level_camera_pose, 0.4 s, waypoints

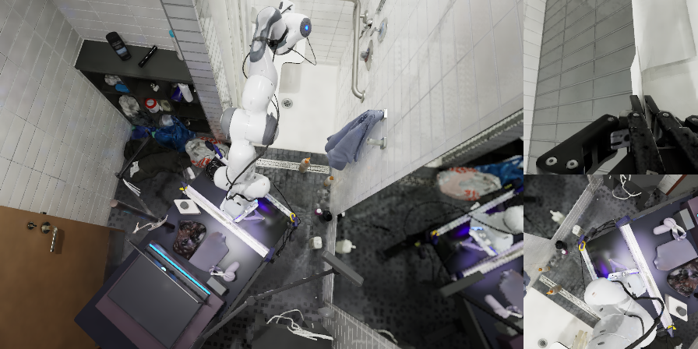R -5 1132 1077, -51 57 65, -78 0 -62, 5. Camera 2084, 0 96 27, 100 0 0
R499783519449557565422500438005

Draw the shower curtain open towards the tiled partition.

R498783521447557562424500435036
